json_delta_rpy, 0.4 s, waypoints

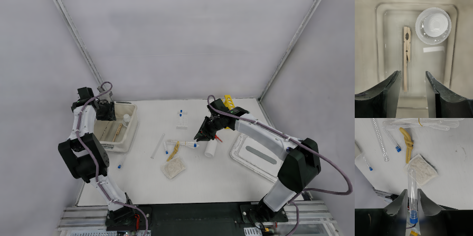R 312 -25 163, 24 47 -85, -37 -76 -53, 10. L 459 451 168, 64 -8 -77, -9 -100 3, 32. Camera -76 73 802, 63 0 -77, -2 -100 -2

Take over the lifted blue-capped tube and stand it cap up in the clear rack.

{"right": {"position": {"x": 23.9, "y": 60.6, "z": 16.3}, "rotation": {"roll": 8.6, "pitch": 7.0, "yaw": -4.4}, "grip": 0.00}, "left": {"position": {"x": -26.4, "y": -51.4, "z": 53.0}, "rotation": {"roll": -3.1, "pitch": -9.6, "yaw": 4.6}, "grip": 0.43}}
